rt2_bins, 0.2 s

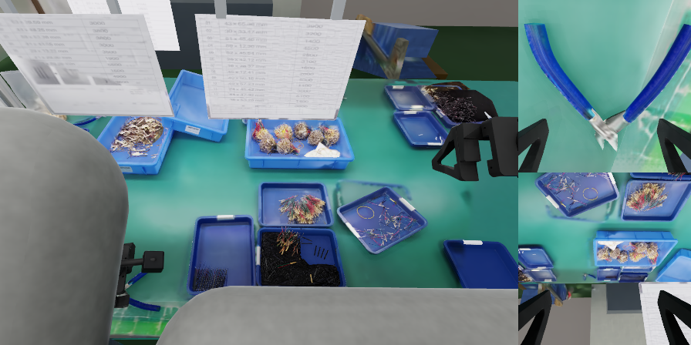R 320 -242 410, 54 3 -84, -3 100 2, 90. L 275 369 36, 1 1 -100, -98 -22 -1, 89. Base. Camera 62 58 665, 68 0 -74, 1 -100 1

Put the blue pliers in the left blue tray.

0 128 128 128 128 128 128 2 127 125 126 127 129 128 2 128 128 128
